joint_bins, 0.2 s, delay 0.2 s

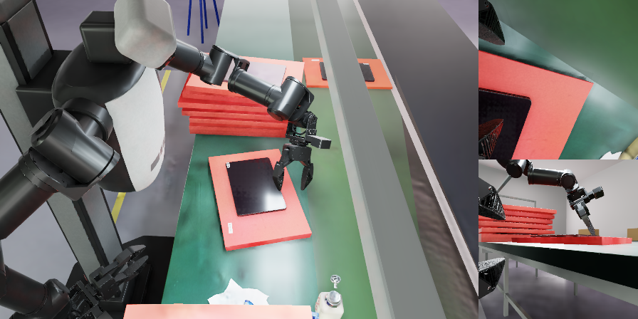R joints 48 -26 20 -76 -73 4 73, 17 -108 14, 64 77 0, 0 0 -100, 50. L joints -47 35 -54 -78 20 57 -61, 463 134 45, -9 -56 -83, -83 -42 37, 92. Camera 341 -747 1013, -4 73 -68, 100 6 0

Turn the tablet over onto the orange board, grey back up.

128 128 128 128 128 128 128 138 129 128 128 130 128 125 128 255
